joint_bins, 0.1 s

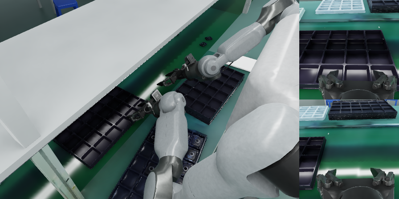R joints -16 19 -62 113 86 7 43, 498 -294 84, 77 0 -64, 0 -100 0, 88. L joints 37 -80 35 -86 -61 19 -67, 518 -55 40, 76 0 -64, 0 -100 0, 89. Camera 74 453 826, 39 -57 -72, -83 -56 0

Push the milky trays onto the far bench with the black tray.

128 128 128 128 128 128 128 255 128 128 128 128 128 128 128 255
